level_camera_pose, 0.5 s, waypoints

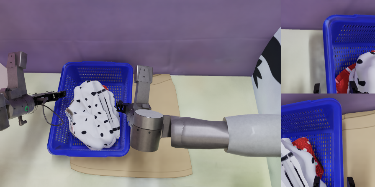R -43 695 277, -23 79 56, 95 30 -2, 44. L -293 698 316, 25 80 55, 96 -27 -4, 48. Camera 831, 0 91 42, 100 0 0
R489674319477579556595530498044 L427674329525580555596473496048

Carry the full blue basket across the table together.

R489683321478580556596529497041 L428683328525580554596473495045
